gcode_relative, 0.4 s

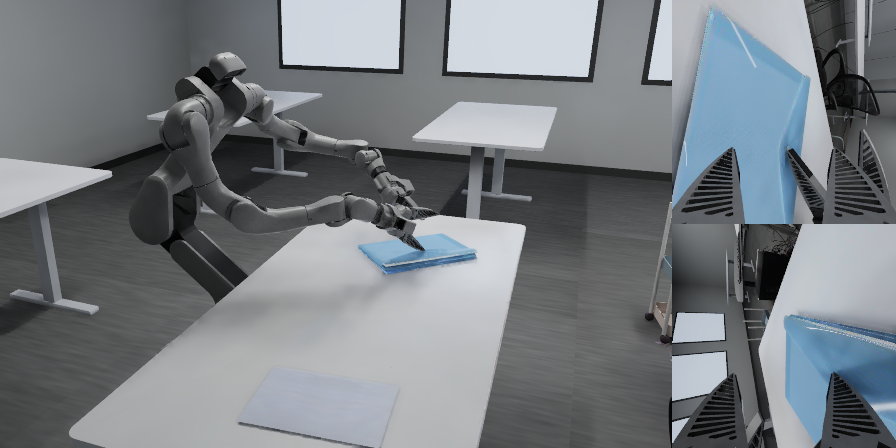R 604 277 98, 57 70 -42, -27 -33 -91, 119. L 541 334 78, 65 -49 -58, 46 -34 82, 118. Camera 982 -1666 838, -32 88 -34, 94 34 0

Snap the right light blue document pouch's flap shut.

T1 G91 G1 X0.2 Y1.6 Z-0.6 A0.3 B-0.1 C0.1 S119.8
T2 G91 G1 X0.0 Y0.0 Z0.0 A0.0 B0.0 C0.0 S120.0
